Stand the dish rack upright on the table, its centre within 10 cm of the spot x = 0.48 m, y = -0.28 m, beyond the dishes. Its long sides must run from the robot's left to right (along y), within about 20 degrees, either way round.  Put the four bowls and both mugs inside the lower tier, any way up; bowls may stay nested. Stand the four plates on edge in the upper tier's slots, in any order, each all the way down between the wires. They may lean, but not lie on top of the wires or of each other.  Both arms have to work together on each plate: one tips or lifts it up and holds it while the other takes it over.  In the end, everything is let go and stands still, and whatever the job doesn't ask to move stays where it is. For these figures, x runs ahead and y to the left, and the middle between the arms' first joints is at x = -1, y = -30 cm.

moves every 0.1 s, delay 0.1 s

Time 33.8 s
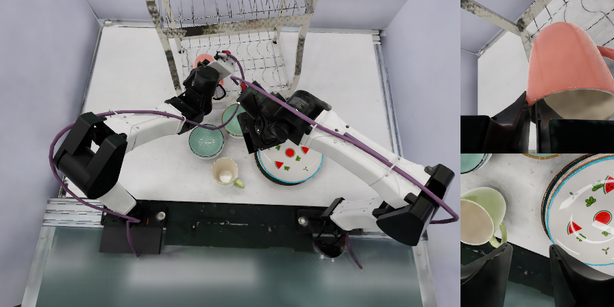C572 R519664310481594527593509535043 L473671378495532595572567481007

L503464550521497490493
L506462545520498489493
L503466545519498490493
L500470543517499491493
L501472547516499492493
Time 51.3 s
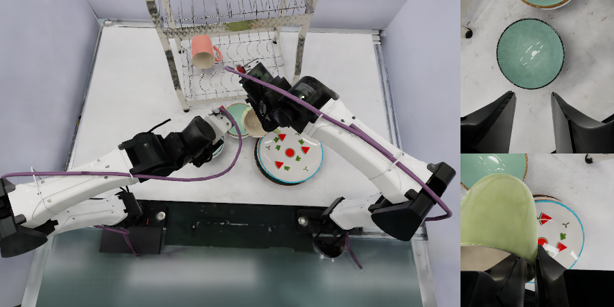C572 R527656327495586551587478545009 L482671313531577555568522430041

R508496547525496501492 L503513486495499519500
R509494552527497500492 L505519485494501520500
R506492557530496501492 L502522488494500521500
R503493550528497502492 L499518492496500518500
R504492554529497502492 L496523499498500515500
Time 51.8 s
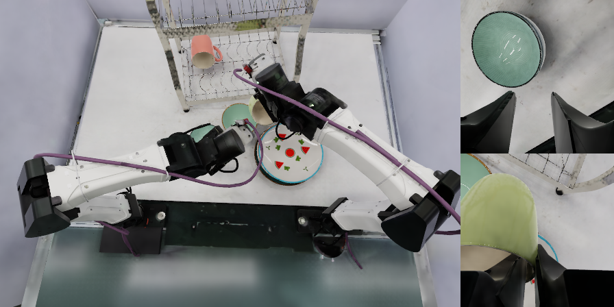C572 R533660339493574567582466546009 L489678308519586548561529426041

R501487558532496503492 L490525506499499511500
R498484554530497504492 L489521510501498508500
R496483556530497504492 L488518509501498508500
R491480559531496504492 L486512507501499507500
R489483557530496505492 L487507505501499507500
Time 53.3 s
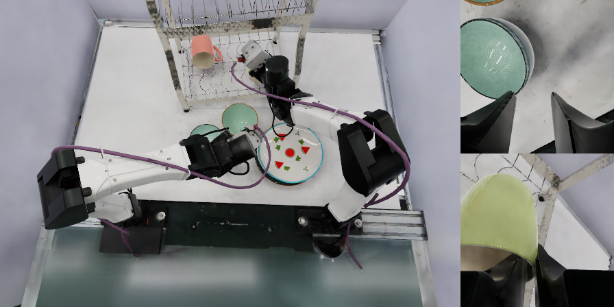C572 R532672385484533593571438534009 L492684308515587547559530425041

R488470548517499507492 L485506503500500507500
R489472541516499507492 L487505502500500507500
R490475541514500507492 L489504500500500506500
R491477540513500506492 L491503500500500505500
R490477545513500506492 L491503499499500505500
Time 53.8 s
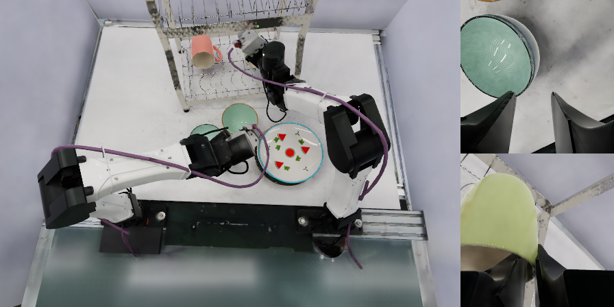C572 R529671399483527595571437531009 L490685309512587548559532426041

R490481546512500505492 L491503499499500505500
R495492532509500504492 L492503499499501505500
R498500520507500503492 L492503499499501505500
R500505510506500503492 L492503499499500505500
R500505508506500503492 L492502499499500504500
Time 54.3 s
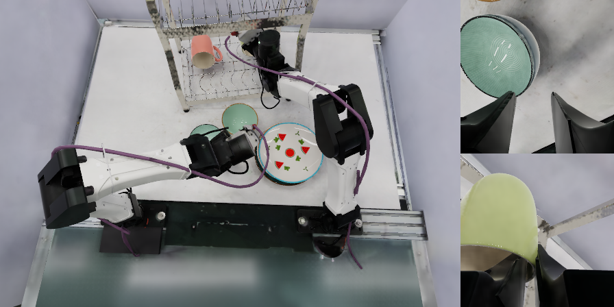C572 R527673410483525595572437529009 L490685309512587548559533426041

R500504507507500503492 L492502499499500504500
R501504507507500503492 L492502499499500504500
R501502506507500504492 L492502499499500504500
R501498506508501504492 L492502499499500504500
R502497506508501504492 L492502499499500504500
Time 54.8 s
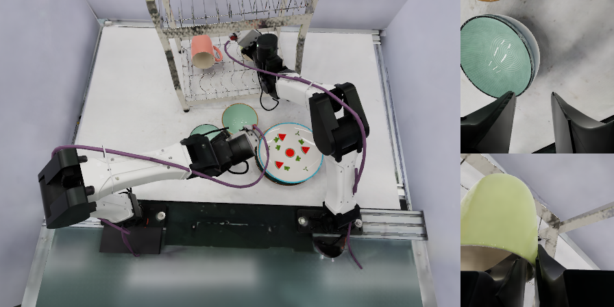C572 R527678410483528594570437532009 L490685309512587548558533426041

R502499506508501504492 L492502499499500504500
R502501506508501504492 L492502499500500504500
R502502506508501504492 L494501500500500503500
R502502505508501504492 L496501500
R502501505507500504492 L497501500
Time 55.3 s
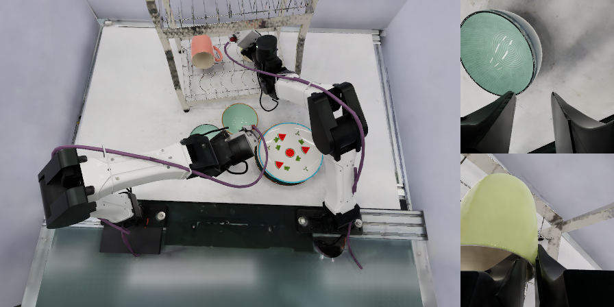C572 R526680410483528594570437532009 L489685309510588547558534426041

R502501504507500504492 L497501500
R502501504506501503492 L498501500
R503501504506501503492 L498501500
R503501504506501503492 L498501500
R503501504506501503492 L498501500
R502501504506501503492 L498501500
R502501504506501503492 L498501500
R502501504506500503492
R502501504506500503492
R502501504506500503492
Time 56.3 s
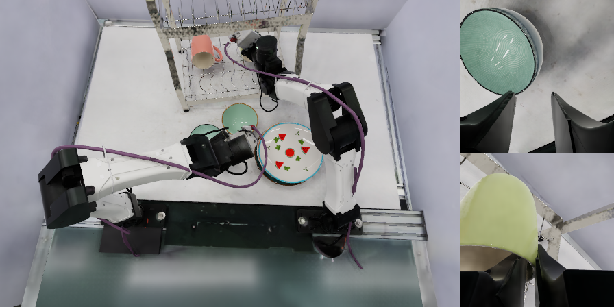C572 R526680410483528594571437532009 L488686309509588548557534426041

R503501504506501503492
R503501504506501503492
R503500504506501503492
R503500504506501503492
R503500503505501503492
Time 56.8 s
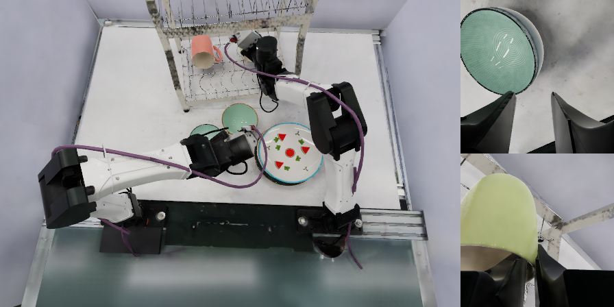C572 R526680410482527595571437531009 L488686309509588548557535426041

R503500503505501503492
R503500503505501503492
R503500503505501503492
R503500503505501503492
R503500503505501503492
R503500503505501503492
R503499503504501502492
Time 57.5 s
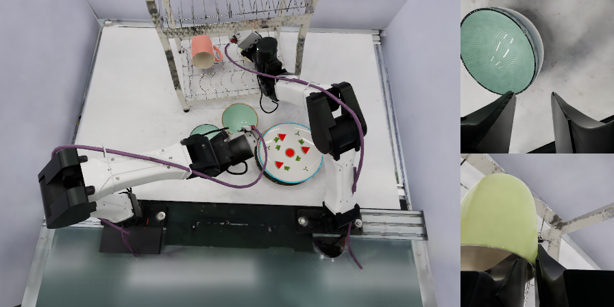C572 R526680410482526595571437530009 L488686309509588548557535426041

R502499503504501502492
R502499503504501502492
R502499503504501502492
R501499502504500502522 L502508505
R501499501503500502522 L504517510
R503496492503500502521 L505525514
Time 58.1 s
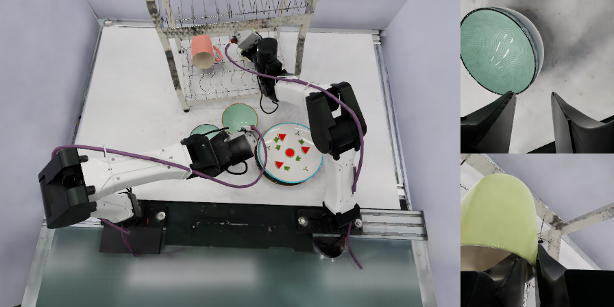C572 R526680410482525595572437530019 L488687310508588547557535426041

R505495482 L508528517
R507491474 L511526518501502496495
R506476471504501502500 L514524519501502495495
R504461472508500504500 L514516514501502494482
R504460471508501504500 L515508508501502494485
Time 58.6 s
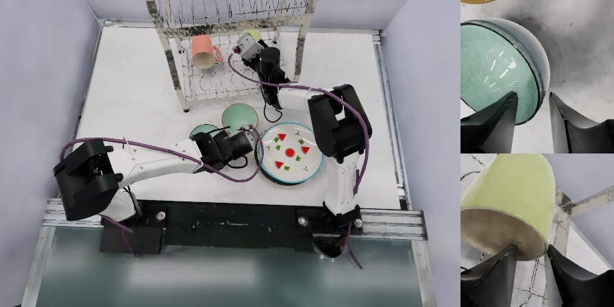C572 R530684403483529594570437532031 L486698315503588547557537426035

R500469479507501504500 L514501503501502494477
R497478487505500503500 L512498502501502495487
R496484494504500503500 L510498502501502496491
R497489495503501502500 L508498501501501497500
R497489495503501502500 L508498500500501497500
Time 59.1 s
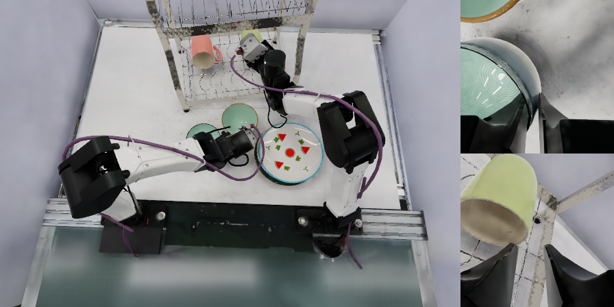C572 R531678398483525595571436530031 L488699317506588547557536426013

R497489496503501502500 L508498500500501496500
R497489496503500502500 L508498500500501496494
R497489495503500502500 L508498500500501497494
R497489495503500502500 L508498500500501497495
R497489495503500502500 L508498500500501496490
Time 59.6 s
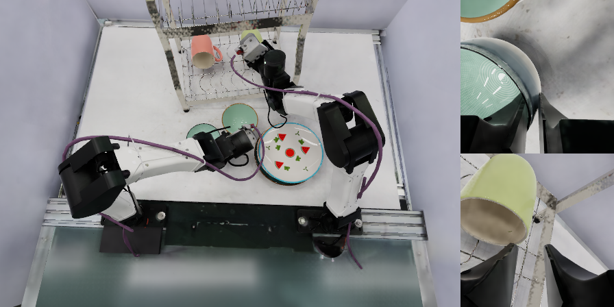C572 R531678398483525595571436529031 L488699316506588547557536426013

R497489496503500502500 L508498500500501497490
R497489496503500502500 L507498500500501497490
R496489496503500502500 L507498500500501497490
R496488497503500503500 L508498500500501496490
R496489497503500503500 L507498500500501497490
R497489497503500502500 L508498500500501497490
R497489497503500502500 L505491501500501497490
R497489497503500502500 L502483501500501497490
R497489497503500502500 L499472501500501497490
R497489497503500502500 L498463502500501497490
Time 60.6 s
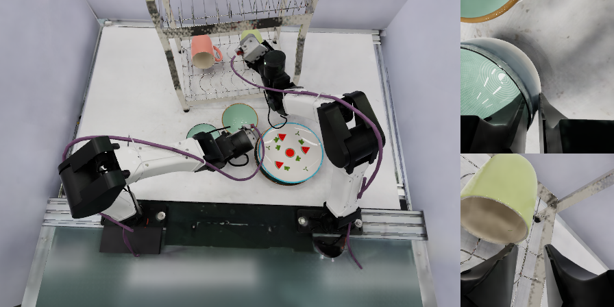C572 R531678398483525595571436529031 L488699316505588547557536426013

R497489497503500502500 L499460503501501496490
R498492499502500502500 L504455506504502494490
R499496500 L508456507505502493490
L507458507505502494490
R500502500 L507461507505501495490
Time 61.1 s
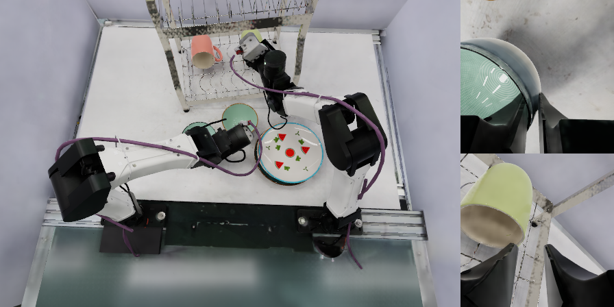C572 R530674397482522596572436528031 L485693315504590544556534425013

R500502500 L506464507505501495490
R500502500 L506466506505501495490
R500502500 L506466506505501494490
R501502500 L506466507505501494490
L507465508506501493490
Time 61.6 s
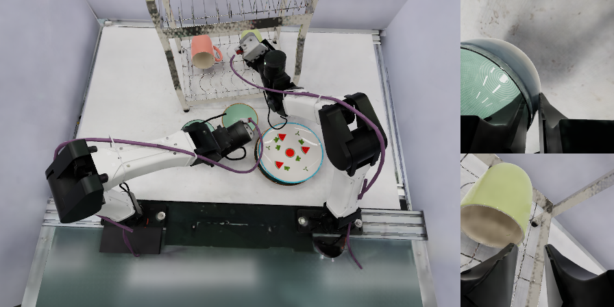C572 R530674397482522596572437528031 L484689315503590543556534424013

R500502500 L508468508506501493490
L508471507506501493490
R500502500 L508474507506501494490
L508475507506501494490
L509475507506501493490
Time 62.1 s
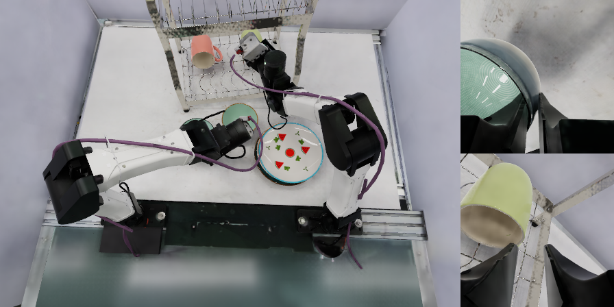C572 R530674397482522596573437528031 L484687315503590543556534424013

L509475508506501493490
L510475508506501493490
L510475508506501493490
L510475508506501493490
L510475508506501493490
L509475508506501493490
L509477507506501493490
L505484505504501495490
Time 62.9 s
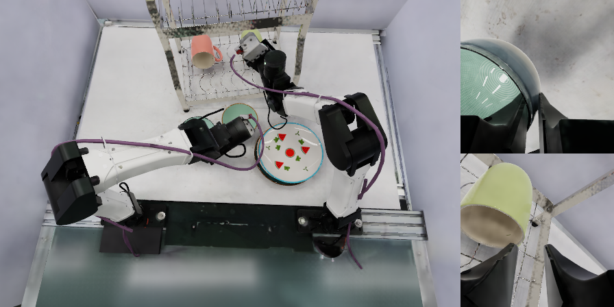C572 R530674397482522596573437528031 L485683316506589544556534425013

L503492503503501498490
L502495503
L502495503
L502495503
L502495503
L502495503
L502496503
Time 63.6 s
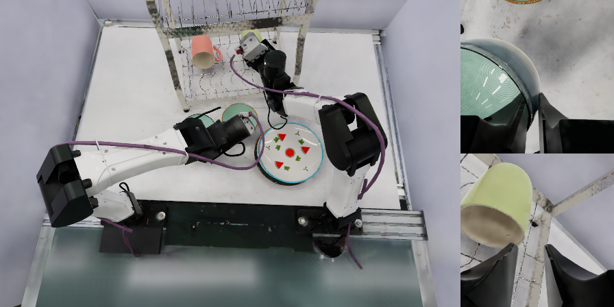C572 R530674397482522596573437528031 L486682316508589545556534425013

L502496503
L502496503
L502496503
L502496503
L502496503
L502497503
L502498502
L501499502
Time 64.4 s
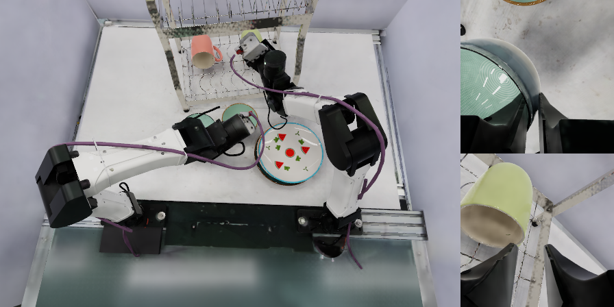C572 R530675397482522596572437528031 L486681317509588546556534425013

L501499502
R505500486 L501499502
R509498472 L501499502
R513497459 L501499502
R514484455504501502500 L501499502
R513474458507501504500 L501499502
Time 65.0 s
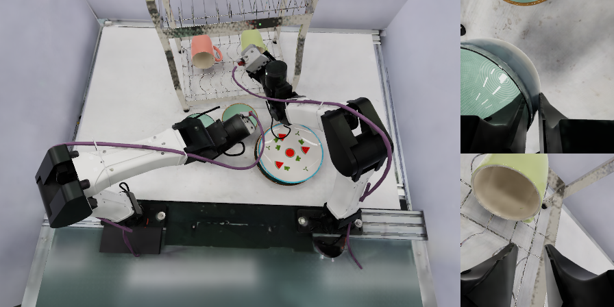C572 R532680387483528594570436532031 L486681317509588546556534425013

R514474459507501504500 L501499502
R515478460504501506500 L501500501
R517481459501502507500 L501500501
R517483459500502508500
R518486458495502510500
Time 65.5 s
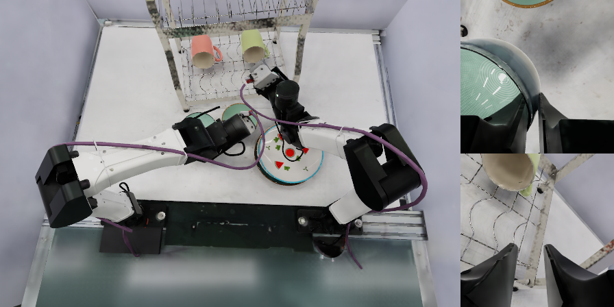C572 R537673370482525595573438530031 L486680317509588547557534425013

R519492456490502511500
R518497460488502511500
R518501460484502513506
R518507459480502514506
R518513461478501514506 L505492511503502501490
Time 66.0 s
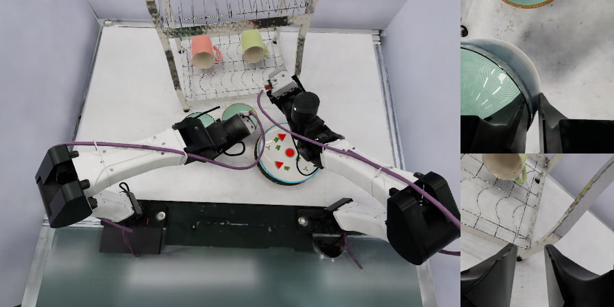C572 R542663356481526595582452530034 L486680317509588547557534425013

R517514464478501513500 L510483523506504502490
R517516468478501512500 L515475533509506502490
R515517469478501512500 L512478540509506505490
R513511469480500512500 L508486542508506508490
R511503471482500513500 L506492542507506509490
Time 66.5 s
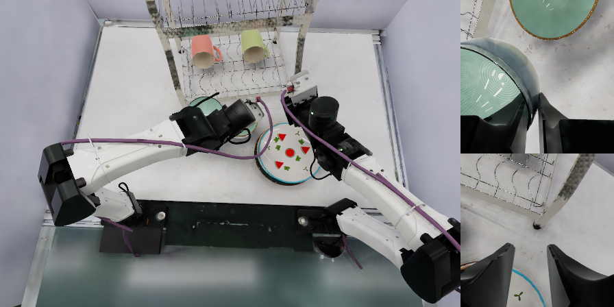C572 R548664343477540589590473535037 L492670326514582555555540426013

R512497469483500515505 L504496545507506508490
R512492468482501517505 L503498548507505506490
R509494473485500514500 L502502540505504504490
R503497481489499510500 L500506543505503503490
R498501490492498505500 L500508544504503502490
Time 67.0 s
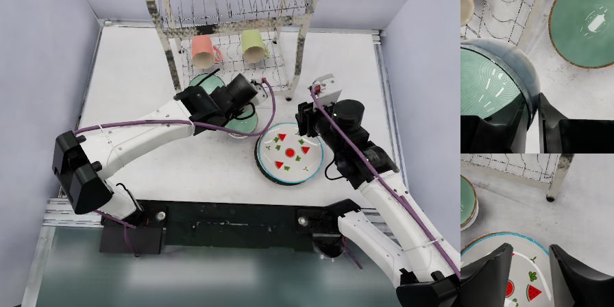C572 R553661333472549582594495534042 L492667341512579561549548428013

R497503495494498503500 L502508538503503501490
R498499499497499502500 L503509542503503500490
R499496502 L504510543503503499490
R499495503 L506512544502504498490
R499494504 L506513545502504498490
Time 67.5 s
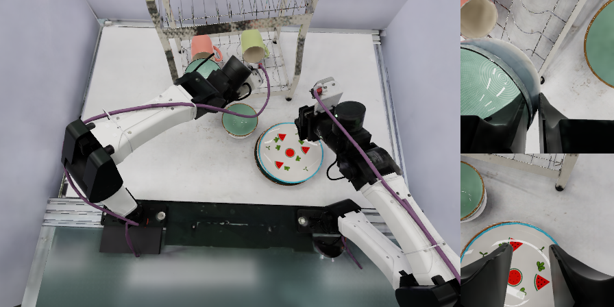C572 R552663330470554579593500536042 L489668355508576564548553430013

R499494504 L507517538501504497490
R499494504 L509519532500505497490
R499494504 L512524521498505496490
R499494504 L514527513497505495490
R500495503 L515529507496505495490
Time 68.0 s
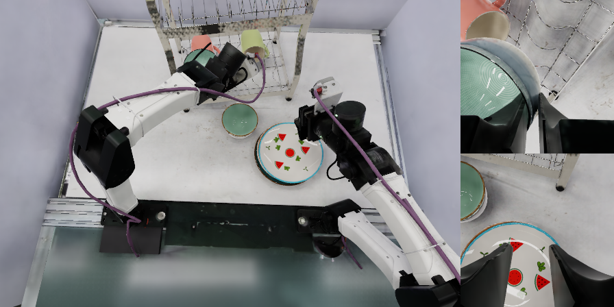C572 R552663330470553579593500536042 L487673366507577564547554430013

R500497502 L514529505496504495490
L511528503496504495490
L509530502494503496490
L507531501493503496490
L507530501493503496490
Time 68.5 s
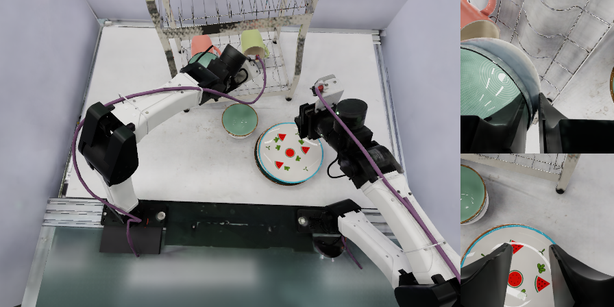C572 R552662331469553579593501536042 L489677367509578562547551428013

L508526501494503496490
L508524500494503496490
L508524500494503496490
L508526500493502496490
L507526500493502496490
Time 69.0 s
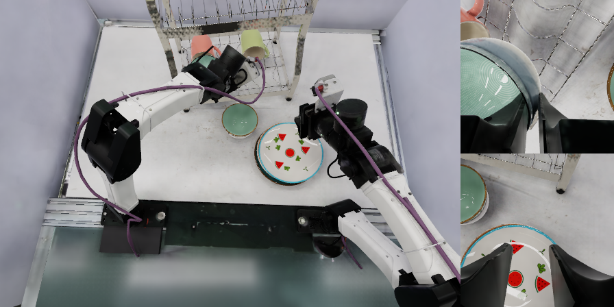C572 R552662331469553579593501536042 L489681367510581558547548426013

L507523500494502496490
L507518500495502496490
L507514500497502496490
L507514500497502496490
L507514500497502497490
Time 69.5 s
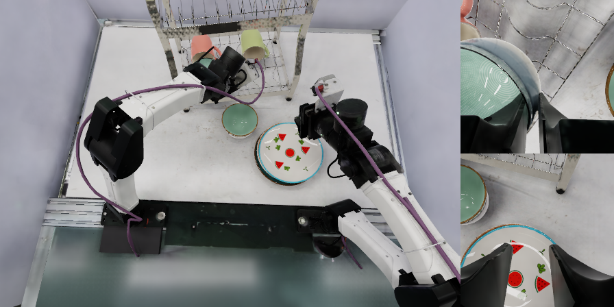C572 R552662331469553579593501536042 L489684366511582556547546424013

L507514500497502497490
L507514500497501497490
L507514500497501497490
L507514500497501497490
L507514500497501497490
L507514500497501497490
L507512500497501497490
L506508500498501497490
L504503501500501497490
L503500501
L502500501
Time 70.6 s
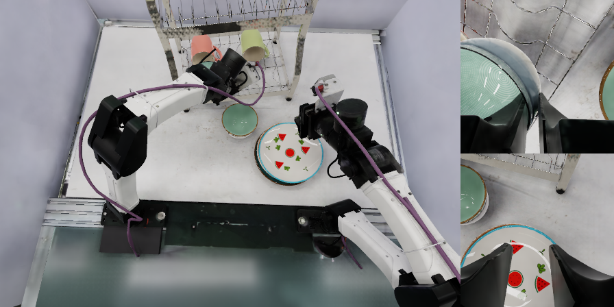C572 R552662331469553579593501536042 L491687366512584554546543422013

hold
hold
hold
L500500500500500499524
L499500500500500499524
L497489492499500499523
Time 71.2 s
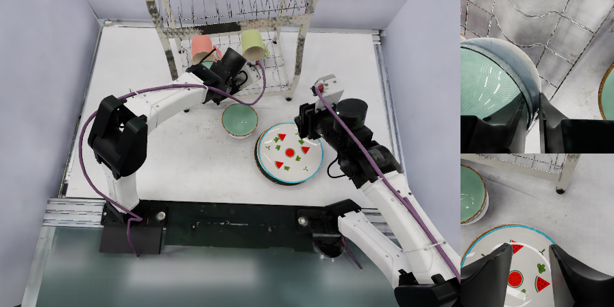C572 R552662331469553579593501536042 L492686367514583555547543423024

L495481480
R488504497499494494500 L491472470496500500500
R475509493497489488500 L489464462496500500500
R466513490496485483500 L483468455497497494500
R464516488496483480500 L475478449496495490500
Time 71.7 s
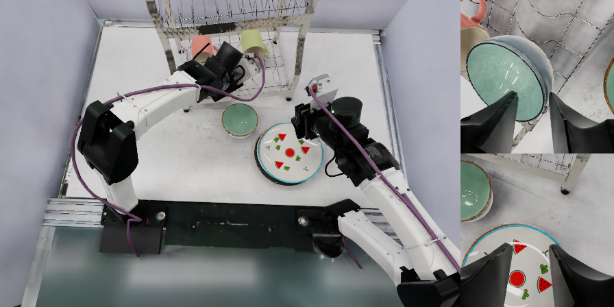C572 R547663330466556576591498542042 L490676366516579559550545426037

R479513491498489483500 L478495453494495491500
R481513492498490482500 L480498457495495486500
R478513491498489481500 L482498461497494482500
R469514489497485479500 L476501456497493478500
R467517488497484477500 L474494456499492476500
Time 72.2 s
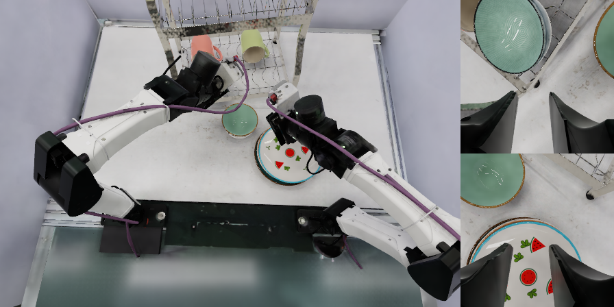C572 R535667327464567565578484560042 L480669353523575563560540431037

R469518488497484476500 L478489459501492473500
R471518487498484476500 L480491460500493473500
R471517487498483476500 L480495459499493473500
R472517487497483476500 L480498459498494474500
R484512490498488481500 L490504469496497481500
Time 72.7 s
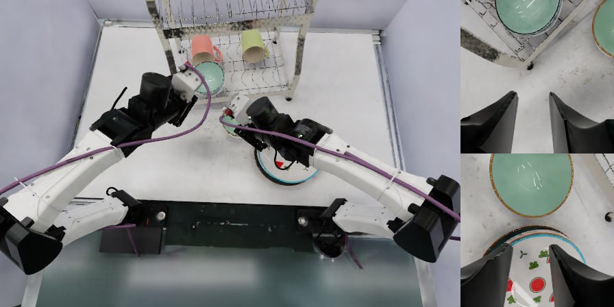C572 R519673324468579552557472578042 L467660340535560572578524443037

R486514492499489483500 L493505471495498482505
R490515492499491484500 L495508474494499484505
R486515492499490484500 L492513471493499485500
R490512493499492487500 L495511475494500488500
R498513496500495490500 L502513482492502492500
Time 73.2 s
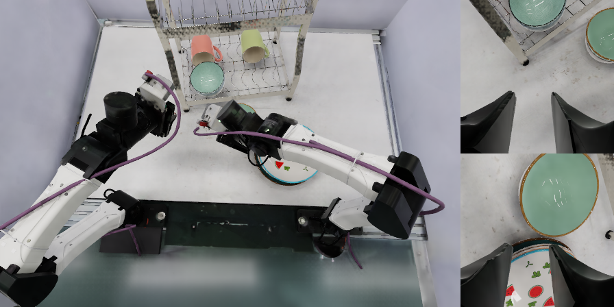C572 R509678323474586545540467586042 L460654333541547578586509450041

R503512500501498493500 L507521487490504496500
R502512502501498494500 L507525489489504499500
R501513502501499495500 L506524490489503500500
R499512503501499496500 L505524490489503500500
R498510504502499497500 L505524490489503500500
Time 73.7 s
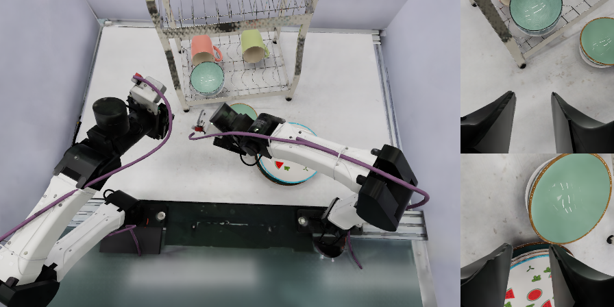C572 R509682323478588542535467588042 L459652332543544579586505450041

R498509505502499498500 L505523490490503500500
R498510505502499498500 L505523490490503500500
R499507504 L505522490490503500500
R500505502 L505522490490503500500
R502504500 L505522490490503500500
